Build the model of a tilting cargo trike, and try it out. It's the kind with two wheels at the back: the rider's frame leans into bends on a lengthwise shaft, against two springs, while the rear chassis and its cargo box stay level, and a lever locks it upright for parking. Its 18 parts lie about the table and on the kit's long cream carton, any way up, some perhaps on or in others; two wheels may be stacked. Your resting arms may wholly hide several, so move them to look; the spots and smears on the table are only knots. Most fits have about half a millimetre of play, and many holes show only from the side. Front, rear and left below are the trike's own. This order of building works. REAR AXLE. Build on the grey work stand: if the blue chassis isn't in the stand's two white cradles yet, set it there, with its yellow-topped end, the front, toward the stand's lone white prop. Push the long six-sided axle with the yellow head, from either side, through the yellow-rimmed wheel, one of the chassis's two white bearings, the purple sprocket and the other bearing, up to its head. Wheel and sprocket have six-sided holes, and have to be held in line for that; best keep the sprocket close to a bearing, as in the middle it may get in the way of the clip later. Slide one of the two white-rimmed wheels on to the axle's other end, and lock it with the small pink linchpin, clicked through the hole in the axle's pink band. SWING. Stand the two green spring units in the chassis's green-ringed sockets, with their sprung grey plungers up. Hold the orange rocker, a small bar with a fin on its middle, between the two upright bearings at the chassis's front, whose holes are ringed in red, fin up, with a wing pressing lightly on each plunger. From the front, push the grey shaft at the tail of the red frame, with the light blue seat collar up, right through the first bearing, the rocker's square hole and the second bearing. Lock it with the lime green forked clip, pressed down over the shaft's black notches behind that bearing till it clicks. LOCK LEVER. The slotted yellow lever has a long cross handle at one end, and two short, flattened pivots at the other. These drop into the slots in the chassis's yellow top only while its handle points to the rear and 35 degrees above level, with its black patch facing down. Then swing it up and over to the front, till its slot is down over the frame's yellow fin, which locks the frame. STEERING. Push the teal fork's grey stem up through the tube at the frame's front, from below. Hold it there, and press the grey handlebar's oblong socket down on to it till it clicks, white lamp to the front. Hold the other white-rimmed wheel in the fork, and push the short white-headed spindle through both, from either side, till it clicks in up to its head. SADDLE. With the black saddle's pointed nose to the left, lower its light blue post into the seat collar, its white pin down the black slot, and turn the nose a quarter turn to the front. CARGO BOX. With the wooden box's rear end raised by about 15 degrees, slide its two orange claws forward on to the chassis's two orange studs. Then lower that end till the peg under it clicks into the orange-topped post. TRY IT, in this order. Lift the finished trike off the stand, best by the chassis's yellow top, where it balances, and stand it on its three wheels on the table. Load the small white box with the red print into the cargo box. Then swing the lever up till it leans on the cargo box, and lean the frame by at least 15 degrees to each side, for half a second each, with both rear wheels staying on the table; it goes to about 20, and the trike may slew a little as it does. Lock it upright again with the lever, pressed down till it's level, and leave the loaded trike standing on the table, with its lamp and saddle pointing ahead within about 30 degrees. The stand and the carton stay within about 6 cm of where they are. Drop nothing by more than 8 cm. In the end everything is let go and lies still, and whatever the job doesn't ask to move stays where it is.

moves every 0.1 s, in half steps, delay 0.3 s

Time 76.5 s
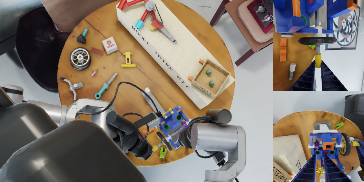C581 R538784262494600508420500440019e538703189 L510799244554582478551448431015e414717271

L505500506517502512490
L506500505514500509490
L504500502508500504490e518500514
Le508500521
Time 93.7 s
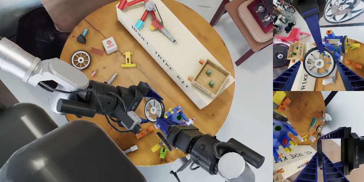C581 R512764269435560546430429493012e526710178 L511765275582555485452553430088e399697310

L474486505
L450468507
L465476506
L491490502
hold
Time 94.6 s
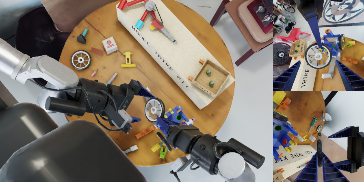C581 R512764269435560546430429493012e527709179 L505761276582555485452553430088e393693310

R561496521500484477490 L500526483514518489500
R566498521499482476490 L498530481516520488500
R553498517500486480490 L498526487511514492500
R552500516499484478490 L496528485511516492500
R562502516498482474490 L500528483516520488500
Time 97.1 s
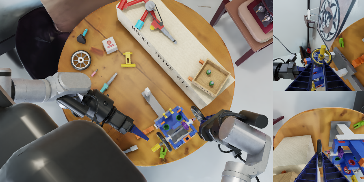C581 R552792270487597519419500441012e539700198 L505790253575536444471593521024e408714281

L506510491503504498500
L506508491503504498500
L504508489503504498500
L504508492503506498500
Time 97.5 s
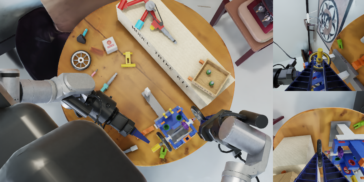C581 R552793270487597519419501441012e539700198 L505793251573536442474593526024e412715281

L504508492503506498500
L504506495
L502502496
hold
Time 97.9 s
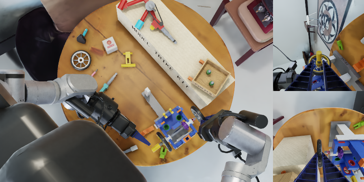C581 R552793270487597519420501441012e539700198 L506794250571537440477593530024e415716280

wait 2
L511506492
L518510487503500500500
L519508486
L513508488
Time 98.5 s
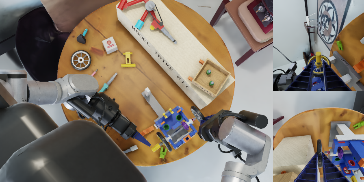C581 R552793270487597519420501441012e539700198 L507795249571537440477593530024e417716280

L512506489
L508506494
L508504494
L508504494
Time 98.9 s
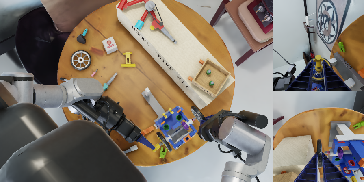C581 R552793270487597519420501441012e539700198 L510797246571538440477592531024e421717278

L510504493
L509504496
L504500499500500500476
L501500502501500502476
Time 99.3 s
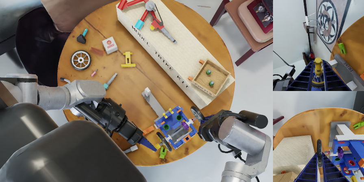C581 R552793270487597519420501441012e539700198 L512798245571538441477592531024e423717277

L500500500501500502486
L499500498500500500486
L497500500500500500486
hold
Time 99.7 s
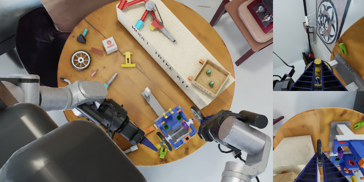C581 R552793270487597519420501441012e539700198 L513798245571538441477592532015e424717277

hold
hold
hold
R498498501492500496490
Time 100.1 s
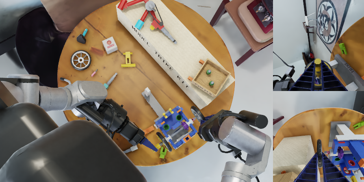C581 R552793270487597519420501441012e539700199 L513798245571538441477592531015e424717277

R497496502483500490490
R493492510490498493490
R495494506
hold
hold
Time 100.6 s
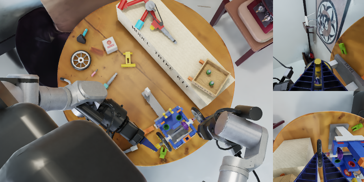C581 R552792270491599512420500441012e539699201 L513798245571538441477592532015e424717277

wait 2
R494500499
R492500496501502502490
R490500493
R490500493
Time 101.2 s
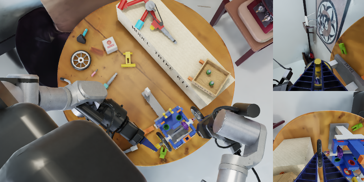C581 R552792270491599512420500441012e539699201 L513798245571538441477592532015e424717277

R489498496 L504500502
R491498494 L508500504
R492500493 L510500507
R491500494 L512500506
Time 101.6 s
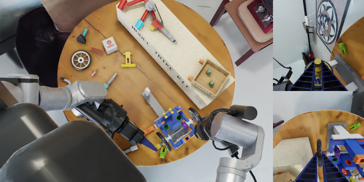C581 R550792269491599512419500441012e539700199 L513798245571538441477592532015e424717277

R495500496 L509498506
R495500496 L509498506
R494500495 L512498506
R492500496 L511498504
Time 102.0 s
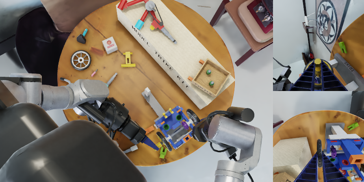C581 R548792267491599512419500441012e538701197 L514798246571539441477592532015e426717278

L507498502
L504498502
L503498500
hold
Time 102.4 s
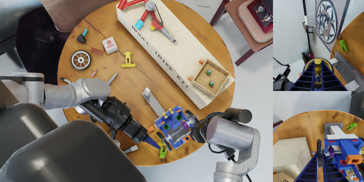C581 R547792267491599512419500441012e538701196 L515798247571539441476592532015e427716278

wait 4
R500500500500500500514 L502500499500500500514
R500500500500500500510 L502500499500500500510
R500500500500500500507 L501500502500500500508
hold
hold
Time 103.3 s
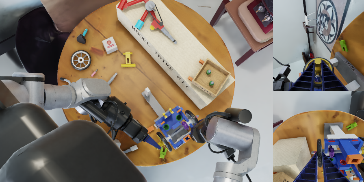C581 R547792267491599512419500441021e538701196 L516798246571538441477592532025e427716278

hold
R502488499 L490496507
R502478496 L482492513
R503474498 L478494514
R504478499 L482492509
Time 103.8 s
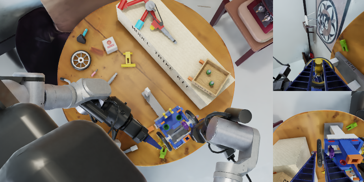C581 R547791266491599512419499441021e539701195 L515797247571538441477592531025e426716279

R504482499 L485494506
R503484500 L486496505
R502486499 L489496506
R503488500 L489498506
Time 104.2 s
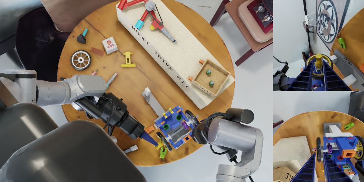C581 R548787266491599512419500441021e540701194 L512796250571538441477592531025e422716280

R503488500 L491498504
R501488502 L491496504
R503490500 L492496503
R503494500 L494500502
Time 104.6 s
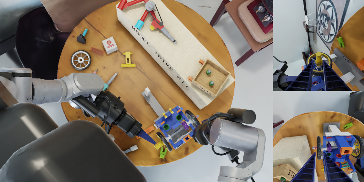C581 R548785265491599512419499441021e541700193 L510795251571538441477592532025e419716281

L496502498
L497502500
hold
hold
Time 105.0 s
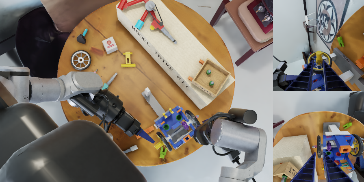C581 R548784265491599512419500441021e541700191 L509794252571538441477592531025e418716282

hold
R503490480 L494502505496496508500
R504480459 L488504511491494514500
R507474442 L486504515489492518500
R504472439 L486504518487488522500
R504476449 L488500514490492517500
R504476449 L487500512490492517500
R505472444 L488502517488488521500
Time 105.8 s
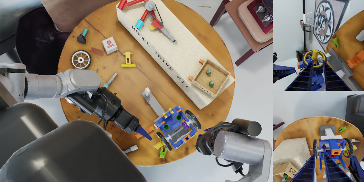C581 R550779255491599512419500441021e543699181 L507796255569543443461590521025e414714285

R506476448 L491500514490490517500
R502488476 L489500516489490518494
R499496496 L484504522486486525494
L482504526486482528500
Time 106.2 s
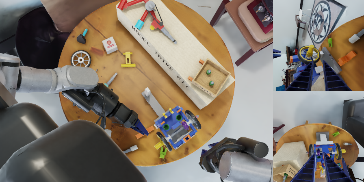C581 R551773244491599512419500441021e543697171 L503796258567549444448585511025e410712291

L483502520485482526500
L483502520486482525500
L482502523486482525500
L482502523486482525500
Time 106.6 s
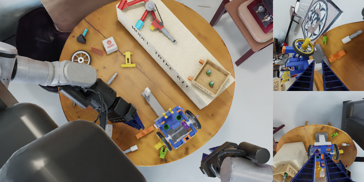C581 R551773243491599512419500441021e544696169 L499798263564556447431572494019e408708297

L482504523486480525500
L484504522488478524500
L482504523489478526500
L482502523489478526500
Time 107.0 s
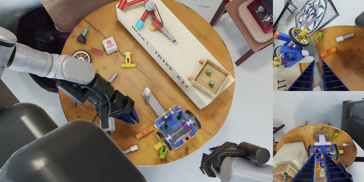C581 R551773243491599512419500441021e544696169 L495799269560563450421556475019e409703306

L482502523488478524500
L481504522488478524500
L481506524491476524500
L482504523492476523500
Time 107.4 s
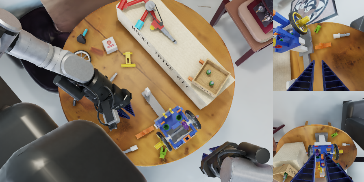C581 R551773243491599512419500441021e544696169 L492800273556569454418539458019e411698313

L481504522490476523500
L481504524490474523500
L480506527492474523500
L481504524494474522500
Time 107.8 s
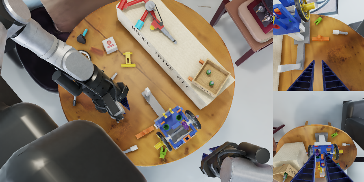C581 R551773243491599512419500441021e544696169 L487801278552575459422521440019e418691320

L481504524494474522500
L481504524494472522500
L482506526493472520500
L481506522493472520500
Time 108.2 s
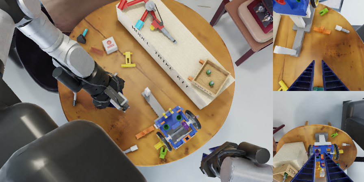C581 R551773243491599512419500441021e544696169 L483803284546581464435504424019e424686324

L481506524496470521500
L482504523497470520500
L483504520496472518500
L482504523496470518500
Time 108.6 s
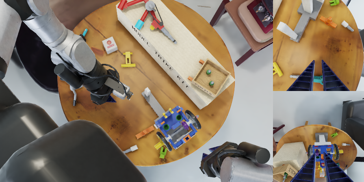C581 R551773243491599512419500441021e544696169 L478804291539587471457490410019e430681327

L482506526496468518500
L482506526498468517500
L482506529499468518500
L482504529500466517500
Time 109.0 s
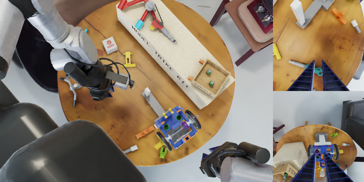C581 R551773243491599512419500441021e544696169 L474805294534591476477483404019e432679327

L483504530502466516500
L481504524499466516500
L481506524499468516500
L482506526502466516500
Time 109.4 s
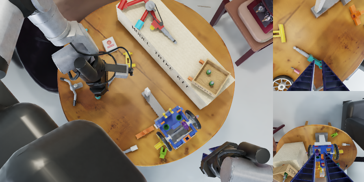C581 R551773243491599512419500441021e544696169 L470807300527595483504481402019e432678328

L483506528504466515500e476510498
L486506525504466512500e466516495
L480506527504464512500
L481506524504464512500
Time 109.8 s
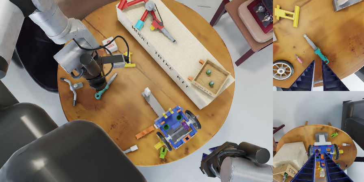C581 R551773243491599512419500441021e544696169 L465808306518598490533484407019e431678328

L480506527505464514500
L482506526504466512500e470522490
L487506522504472509500e467524490
L489506516505476506500
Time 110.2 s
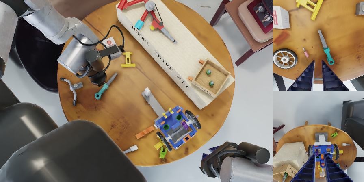C581 R551773243491599512419500441021e544696169 L460809312510599497558492419019e427680327

L493508510504484505500
L496510505502488503500
L496510505501490502500
L496508505501492502500
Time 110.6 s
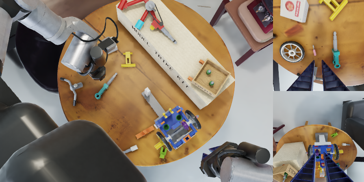C581 R551773243491599512419500441021e544696169 L458810315505600501570497428019e423683326

L498508504501492502500
L500508503501492502500
L498508504502490503500
L500506503501494502500
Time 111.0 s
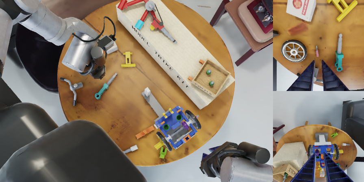C581 R551773243491599512419500441021e544696169 L456812317503600503574500433019e423685325

hold
hold
hold
hold
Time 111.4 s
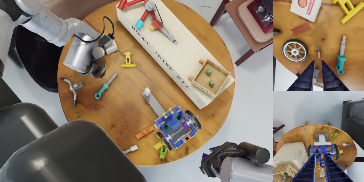C581 R551773243491599512419500441021e544696169 L456813318501600504577501437019e424686324

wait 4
L500516500497498500494
L500530500496496501494
L497532502496496501500
L495526504496496501500
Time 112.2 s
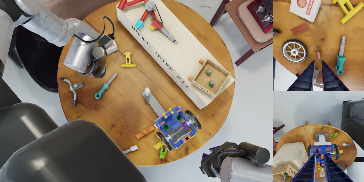C581 R551773243491599512419500441021e544696169 L456814317502600503577500437018e424686324

L494520505
L498512504
L498510501
L497512500
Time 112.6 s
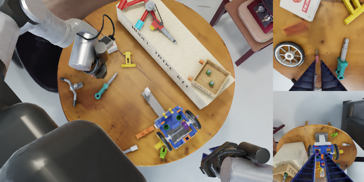C581 R551773243491599512419500441021e544696169 L456820317502600499579498439014e427690321

L496512501
L496512501
L497508500
L497506500
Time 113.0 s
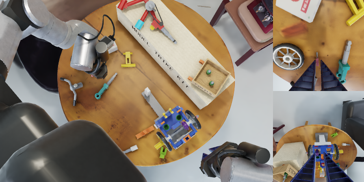C581 R551773243491599512419500441021e544696169 L456822317502600499579498439014e428692320

L498506501
L497504500500500500486
L497502500500500500486
hold
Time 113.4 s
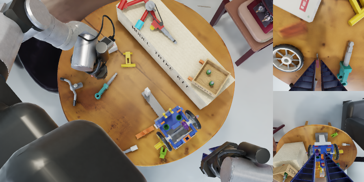C581 R551773243491599512419500441021e544696169 L456824317502600499579498439014e428693318

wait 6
R493496508503490500500 L500474497498498501496
R485492514506480501500 L504450495495494504496
R477486522508470501500 L525440484485486504496
R472482526510466503500 L544444469476478505496
